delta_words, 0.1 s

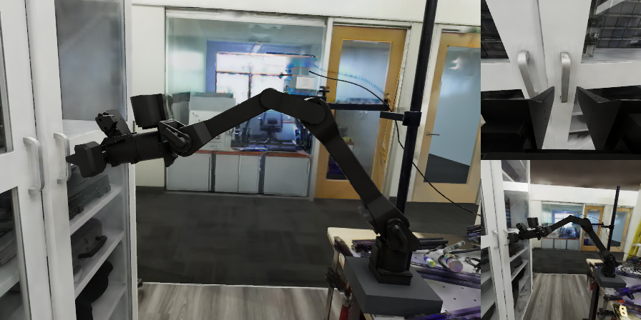R -337 151 631, -97 21 8, 8 0 100, 35. Camera 353, 1 21 98, 100 -5 0

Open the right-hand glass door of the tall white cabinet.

R left 19 down 2 away 2 tipaway 0 close 1
